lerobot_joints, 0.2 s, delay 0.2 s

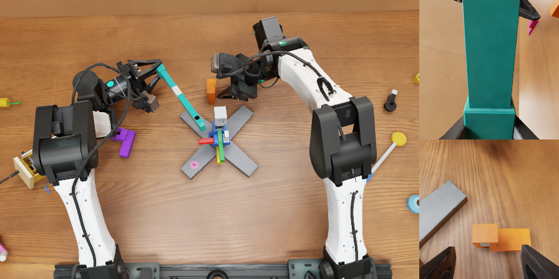R joints 15 135 108 -47 -42 -67, 466 -7 84, 4 71 -71, 100 -1 4, 55. L joints 7 136 65 73 67 76, 503 154 120, 50 -86 2, -18 -13 -97, 30. Camera 21 36 913, 34 -1 -94, -2 -100 0
{"right_j1.pos": 14.6, "right_j2.pos": 134.9, "right_j3.pos": 107.8, "right_j4.pos": -47.1, "right_j5.pos": -42.5, "right_j6.pos": -67.4, "right_grip.pos": 57, "left_j1.pos": 7.1, "left_j2.pos": 136.1, "left_j3.pos": 65.3, "left_j4.pos": 72.6, "left_j5.pos": 66.8, "left_j6.pos": 76.1, "left_grip.pos": 31}

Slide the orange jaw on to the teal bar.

{"right_j1.pos": 16.1, "right_j2.pos": 137.9, "right_j3.pos": 108.1, "right_j4.pos": -44.9, "right_j5.pos": -42.4, "right_j6.pos": -65.4, "right_grip.pos": 57, "left_j1.pos": 7.1, "left_j2.pos": 136.1, "left_j3.pos": 65.3, "left_j4.pos": 72.6, "left_j5.pos": 66.8, "left_j6.pos": 76.1, "left_grip.pos": 0}
